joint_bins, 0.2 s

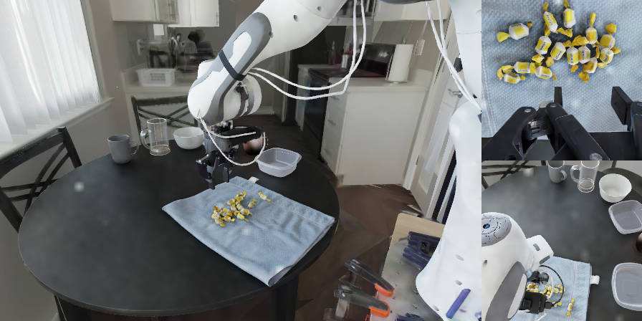R joints 30 26 -30 -116 19 138 -2, 599 9 110, 0 -2 -100, 15 99 -2, 54. Camera 133 572 507, 52 -75 -41, -82 -57 0

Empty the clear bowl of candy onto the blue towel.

128 128 128 128 128 128 128 154
